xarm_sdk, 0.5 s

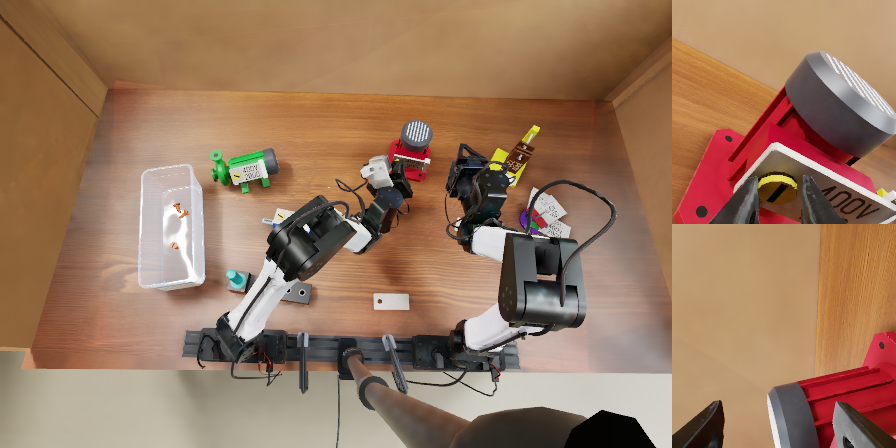R 449 -254 156, 97 7 -25, -25 5 -97, 53. L 453 -110 99, 96 -26 -14, -13 -80 59, 19. Camera -37 23 930, 36 2 -93, 4 -100 -1
right.set_servo_cartesian([449.2, -253.8, 155.6, -104.5, 3.9, -86.9])
right.set_gripper_position(477)
left.set_servo_cartesian([453.2, -110.1, 98.7, 103.2, -52.9, 64.1])
left.set_gripper_position(167)

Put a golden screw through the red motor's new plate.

right.set_servo_cartesian([475.1, -262.0, 166.0, -103.8, 3.3, -87.9])
right.set_gripper_position(485)
left.set_servo_cartesian([453.3, -111.6, 99.4, 113.4, -64.8, 54.0])
left.set_gripper_position(118)
